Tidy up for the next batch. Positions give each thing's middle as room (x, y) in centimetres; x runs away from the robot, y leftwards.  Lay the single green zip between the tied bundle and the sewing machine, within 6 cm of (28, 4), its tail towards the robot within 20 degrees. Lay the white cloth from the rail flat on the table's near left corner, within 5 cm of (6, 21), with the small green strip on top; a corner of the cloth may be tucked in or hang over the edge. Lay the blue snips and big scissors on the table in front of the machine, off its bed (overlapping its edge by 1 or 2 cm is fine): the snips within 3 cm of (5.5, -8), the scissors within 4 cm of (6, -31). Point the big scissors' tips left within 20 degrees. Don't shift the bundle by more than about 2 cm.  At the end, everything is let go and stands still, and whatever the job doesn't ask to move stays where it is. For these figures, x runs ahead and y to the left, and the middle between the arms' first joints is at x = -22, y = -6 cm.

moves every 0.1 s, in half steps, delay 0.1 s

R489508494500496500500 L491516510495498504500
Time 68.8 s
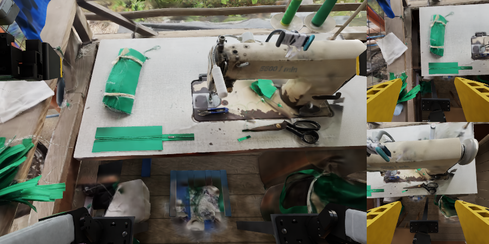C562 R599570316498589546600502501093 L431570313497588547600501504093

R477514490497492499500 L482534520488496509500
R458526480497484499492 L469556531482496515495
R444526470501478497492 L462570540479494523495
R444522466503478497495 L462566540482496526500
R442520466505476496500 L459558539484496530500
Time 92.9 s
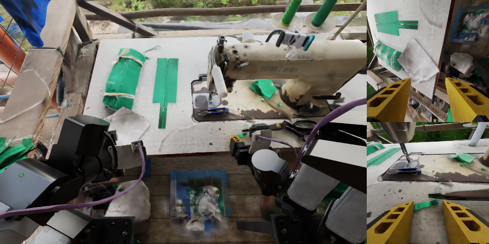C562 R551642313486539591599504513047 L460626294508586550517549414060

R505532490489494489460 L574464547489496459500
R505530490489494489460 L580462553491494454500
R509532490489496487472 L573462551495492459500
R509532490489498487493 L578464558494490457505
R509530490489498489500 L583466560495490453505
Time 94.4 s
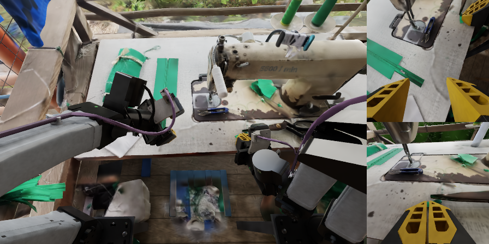C562 R550642313484538591599504515000 L493629318553576537547510412064

R509530490489498489500 L597492568514492452500
R509530490489498489500 L597496564516492453500
R509530490489498489500 L593502559516492453500
R509530490489498489500 L569496540512496463500
R509530490489498489500 L561490532513496467505
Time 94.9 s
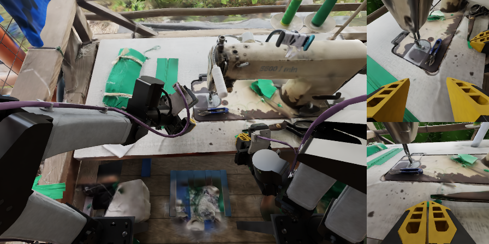C562 R550642313484538591599504516000 L508634329565561544554503416064

R509530490489498489500 L557488527513496472505
R509530490489498489500 L560498522512498474500
R509530490489498489500 L552504519509496477500
R509530490489498489500 L544498520509494479500
R509530490489498489500 L536490521511494483500
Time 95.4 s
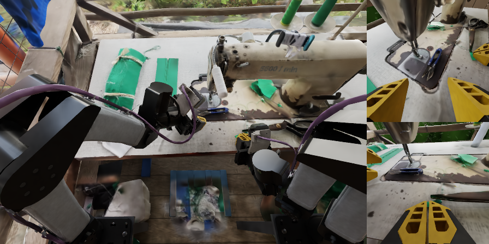C562 R550642313484538591599504516000 L515637332572551548555500417068

R509530490489498489500 L531490520510494486500
R509530490489498489500 L529492521508494488500
R509530490489498489500 L531496520508494488500
R509530490489498489500 L533496519508494488500
R511530489489498489500 L531492520508494488500
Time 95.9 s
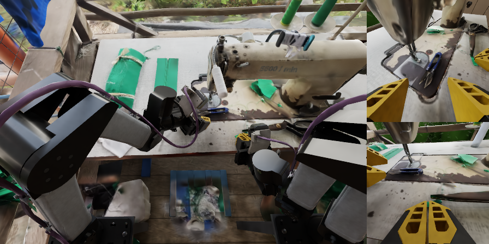C562 R550642313484538591599504516000 L519638333573546550557499418068

R511530489489498489500 L527484522508496488500
R511530489489500489500 L523480521507496491500
R511530489489500489500 L520480520507496491500
R509530490488498490500 L520482518506496493500
R508530488488498490500 L520484518506498493500
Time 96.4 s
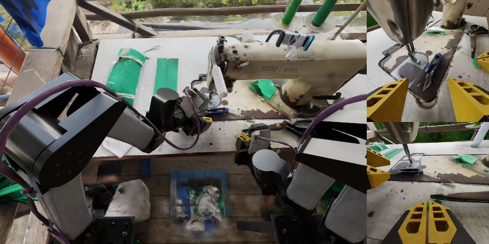C562 R550642313484538591599504516000 L520638333574544551557499418068

R508530488488498490500 L516488515506498493500
R511530489489500489500 L507494508
R511530489489500489500
R509530490488498490500
R508530488488498490500
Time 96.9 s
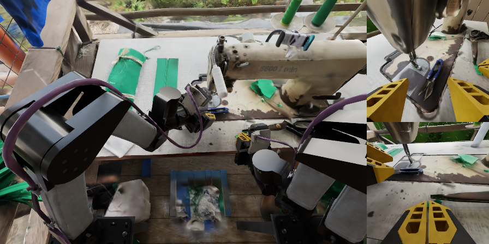C562 R550642313484538591599504516000 L522636336574541553558499419068

R508530488488498490500
R511530489489500489500
R511530489488500490500
R509530490488498490500
R510510488488498490500
R511492485488500490500
R519478482488508490500
R521468483489516494500
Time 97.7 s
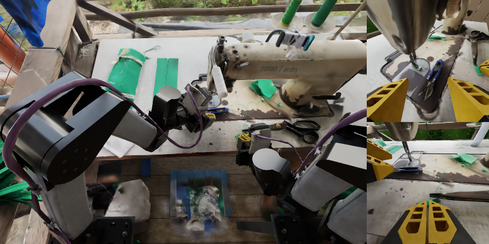C562 R551641312485541590599501516000 L522636336574540553558499419068

R536478488490530495500
R547492495490542497500
R553506505491550499500
R554508512496550501500
R539500524503540507500
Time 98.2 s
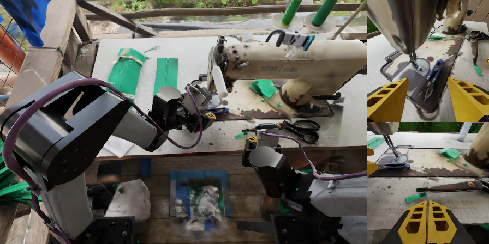C562 R559641309504551586600495499000 L522636336574540553558499419068

R527498532507532508500
R514492542510522509500
R502484544510514509500
R497484542510508509500
R490486542507504508500
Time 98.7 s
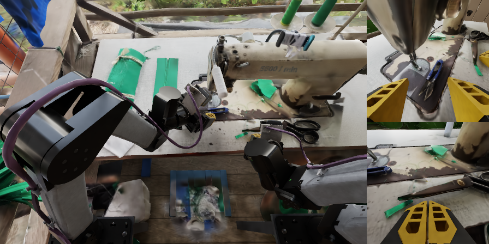C562 R563642314514551585599495486000 L522636336574540553558499419068

R484486542507500508500
R481486541507498508500
R482486532507498506500
R482486526507498506500
R482486520507498506500
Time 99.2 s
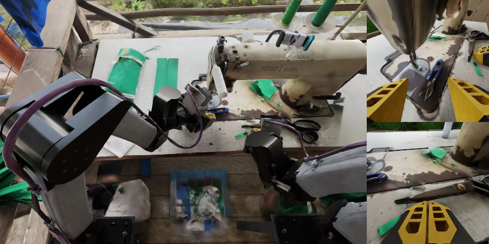C562 R564642318516550585599496484000 L522636336574540553558499419068

R482486520507498508500
R482478505507498508500
R483470489507498508500
R488446475503498507500
R496424461499502509500
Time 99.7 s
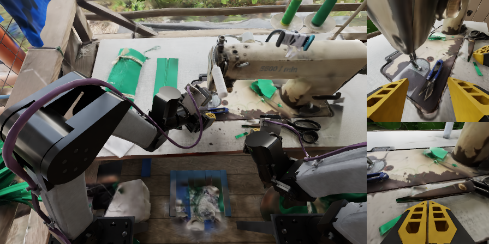C562 R563641317515551585599495486000 L522636336574540553558499419068

R514416458490502508514
R528426455480500503513
R540430453470496499522
R547432448461492500512
R550440451461488498519
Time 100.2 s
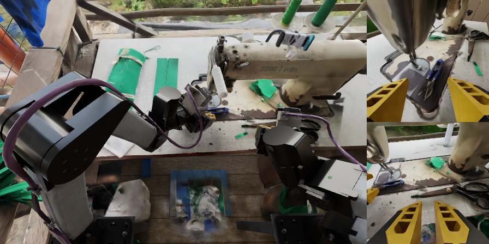C562 R565623311508555583599502489021 L522636336574540553558499419068

R546452452460484496513
R533474457466482494520
R521480464473484495514
R505484474484486498507
R499480485494490500500
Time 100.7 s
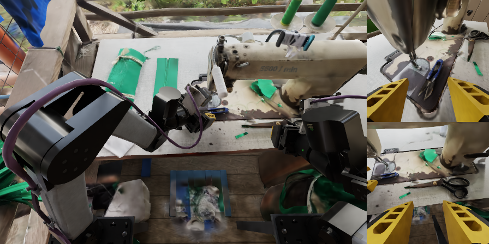C562 R573616305506571570600499493049 L522636336574540553558499419068

R494476496501494504500
R495470504507498506500
R495466508511500506500
R494464511513500506500
R495470510511500506500
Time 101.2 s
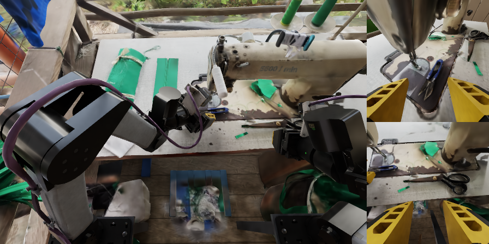C562 R573617303504575566600498497049 L522636336574540553558499419068

R497480508508500503500
R498492505
R499496503
R499496503
R499496503
R499498503
R499496503
R499498503
R501498504
R501498504
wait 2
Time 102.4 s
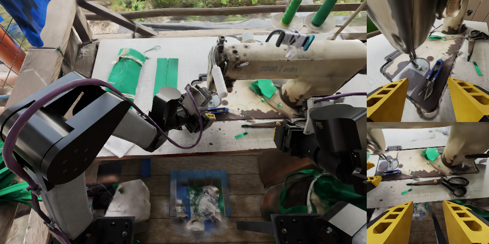C562 R573614304502572569600500497049 L522636336574540553558499419068

hold
hold
hold
hold
L517506504498496505500
L533514507495492508500
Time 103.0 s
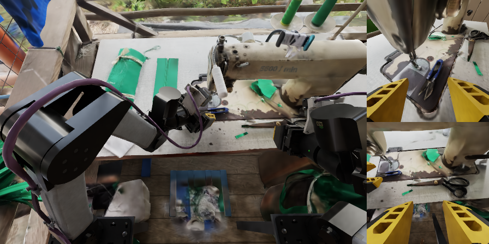C562 R572614304502572569600500497049 L522637335574541553559499419068

L531510509496492506500
L520516518497492503500
L504520522497492499500
L500522523499494498500
L503514525502494495500
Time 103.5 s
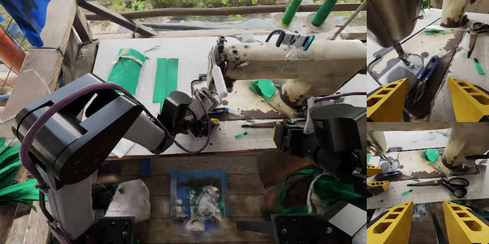C562 R572614304502572569600500497049 L526643333571547552559500419068

L505504524504494494500
L506508521502496495500
L503514518
L501520519
L499522515
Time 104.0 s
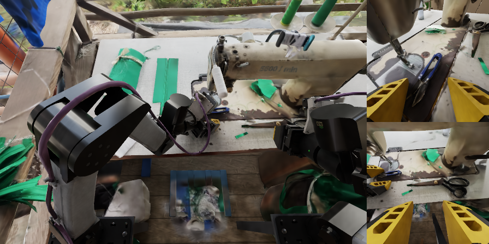C562 R573614304502572570600500497049 L527643334572543554559501419068

L498526511496496500500
L497526510494496502500
L497526510493496503500
L495526510491494504500
L494526511493494503500
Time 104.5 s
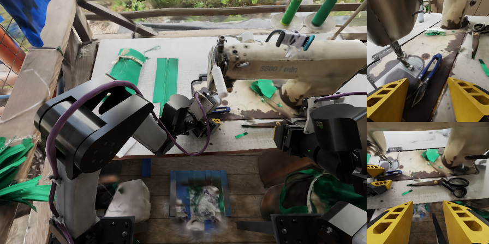C562 R573614304502572570600500497049 L527643335573541554559501419068

L494526511491494504460
L494526511493494503460
L495526504491496504460
L492530497489498504470
L491534493488498507479
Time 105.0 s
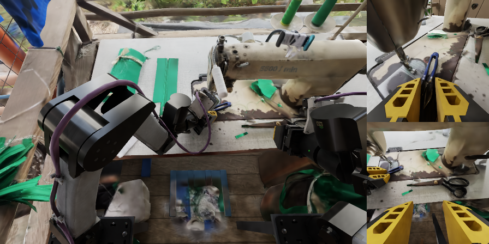C562 R573614304502572570600500497049 L528642337573538556560502420018

L490536491486500508486
L489536489486500508487
L489536489486500508488
L488536492486498508488
L488536492486498508490
L488536492488498507490
L489536489488500507490
L489536489488500507490
L489536489486500508490
L488536490486500508490
L488536490486498508490
L488536490486498509490
L488518492488498507490
L490502491489500504490
L489490487489500504490
L487480483491500504490
L480480469491494504490
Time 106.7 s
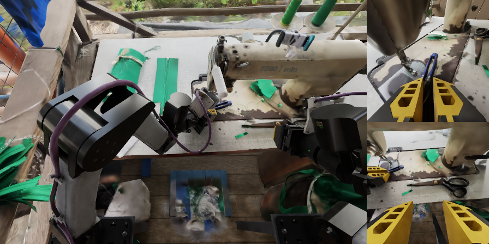C562 R573614304502572570600500497049 L528641337573539556560502420013

L475482456494492502490
L470484443496488500490
L470484439499484498491
L475468441505482496500
L475462445509482495500
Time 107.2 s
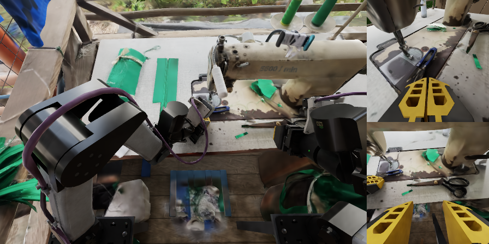C562 R573614304502572570600500497049 L523643328568545557565499424000

L474462448511480494500
L474462450512480491500
L474464450512478491500
L472466449512478491500
L474468454510480492500
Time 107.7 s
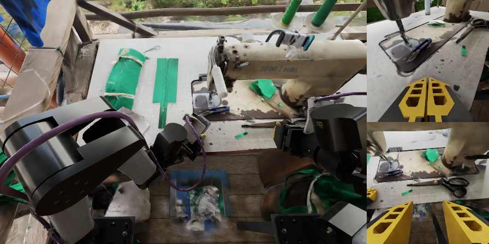C562 R573614304502572570600500497049 L518643316561545565572500431000

L474470459510480492500
L480476476507484491500
L487482488507490491500
L491486499508494493500
L494488500508496493500
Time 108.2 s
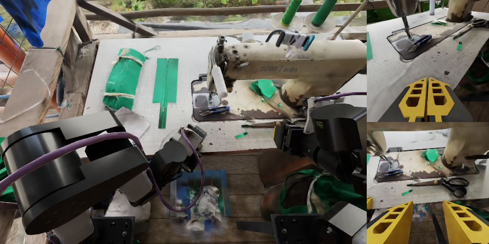C562 R573614304502572570600500497049 L515643310557544570578500437000

L496488500507496495500
L495488498505498496500
L495488498504498499539
L495488498504498499539
L495488498504498499525
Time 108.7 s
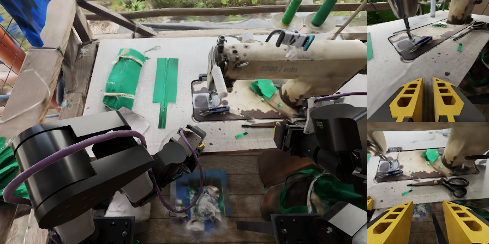C562 R573614304502572570600500497049 L515643310557542571578500438026

L494488500
L496490500
L498490501
L500490500
L503490501
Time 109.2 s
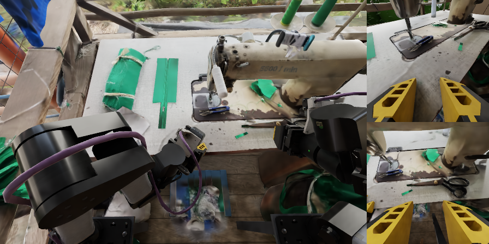C562 R573614304502572569600500497049 L514643309556542572579500439039

L500468500506500493500
L501446497509500490500
L496426491511502485500
L499408485516502479500
L494410479516502479500
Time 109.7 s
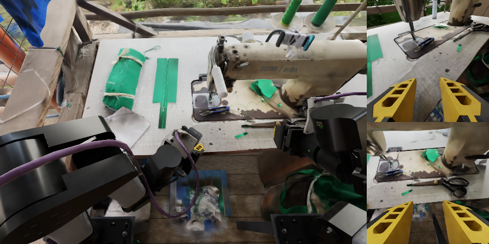C562 R573614304502572569600500497049 L511639308556540573579500439039

L492418473514502480500
L521434488510506486500
L554448501507510491500
L583460511506514498500
L605458518506516498500
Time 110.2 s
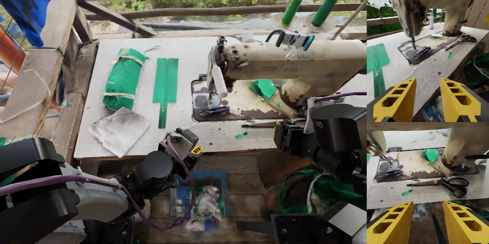C562 R573614304502572569600500497049 L512629303560534573577500437039

L601462519508516499500
L598486516505518502500
L597508514503520507500
L599510514503522507500
L603508518501524504500
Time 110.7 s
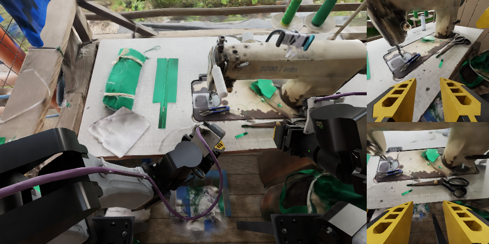C562 R573614304502572569600500497049 L527629306563537568573502432039

L600508522498526501500
L595510524498526501500
L573504517497522499500
L564500516499520498495
L557498521499518496495
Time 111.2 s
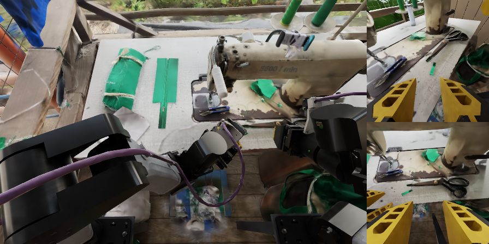C562 R573614304502572569600500497049 L540634309567543561566503425038

L557496525499516496500
L550496526499516496500
L546492521500514496500
L541492519502514495500
L541492519502514493500
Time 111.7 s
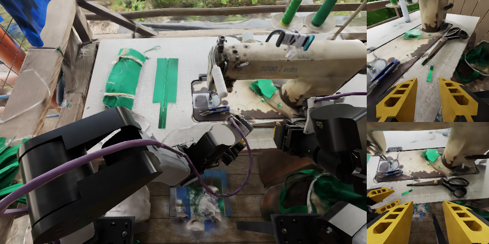C562 R573614304502572569600500497049 L545637311568547556563502422035

L540490521502514493500
L543488522502512493500
L540486521502512493500
L536484516503512492500
L531484514503510492500
